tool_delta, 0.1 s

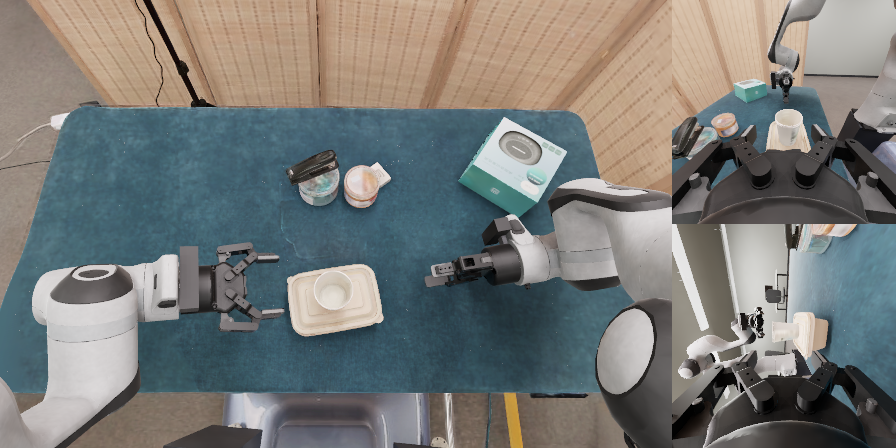R 192 714 173, -98 11 -16, 11 99 2, 85. L -93 650 143, 93 34 14, 14 0 -99, 85. Camera 853, 1 93 37, 100 -1 0

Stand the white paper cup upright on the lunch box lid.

done
